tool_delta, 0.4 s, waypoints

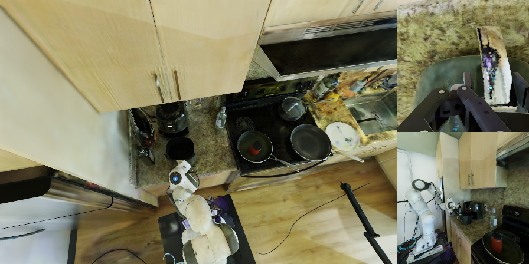R -134 1318 347, -2 93 37, -100 0 -3, 49. Camera 1446, 0 90 44, 100 0 0

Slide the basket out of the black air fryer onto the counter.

R499504478500500499522
